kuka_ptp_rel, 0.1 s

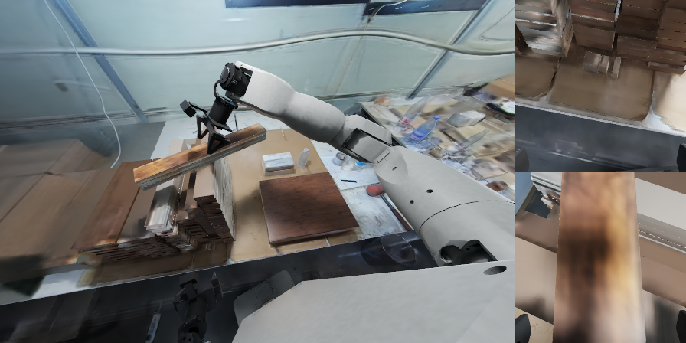R joints -69 -35 59 93 -20 -46 76, 596 26 504, -8 64 -77, 99 12 -1, 88. L joints -51 7 -2 -140 4 44 -2, 275 202 181, 70 -6 -71, -9 -100 0, 89. Torso joints -38. Base. Head -25 52. Camera 179 26 825, 57 -26 -78, -42 -91 0

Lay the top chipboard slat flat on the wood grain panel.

R: PTP_REL {A1 0.39, A2 -0.06, A3 0.00, A4 0.01, A5 0.00, A6 0.20, A7 -0.21}
R: GRIP(89.9)
